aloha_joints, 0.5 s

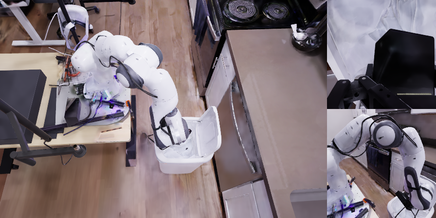R joints -39 54 -6 -100 -141 198 116, 440 -310 -271, 23 -6 -97, 23 97 0, 80. Camera 279 -743 989, 5 45 -89, 100 -7 2
[-0.677, 0.941, -0.099, -1.745, -2.456, 3.456, 2.031, 0.91]

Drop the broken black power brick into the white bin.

[-0.664, 0.932, -0.113, -1.740, -2.489, 3.486, 2.065, 0.45]
